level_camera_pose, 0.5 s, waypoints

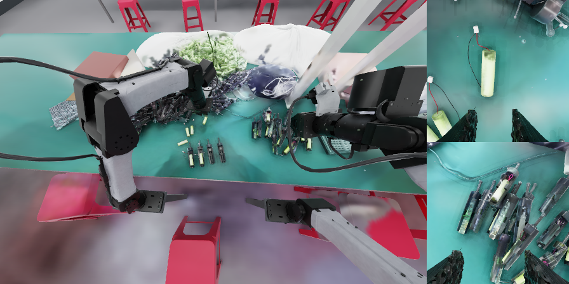R 268 347 220, -10 78 61, 99 -1 16, 46. L -63 481 356, 8 99 12, 97 -5 -24, 27. Camera 563, -3 92 39, 100 3 0
R567587305490578561599499516046 L484620339508599512597495476027

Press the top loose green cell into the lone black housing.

R567587305490578561599500517046 L482627339503600506597498475028
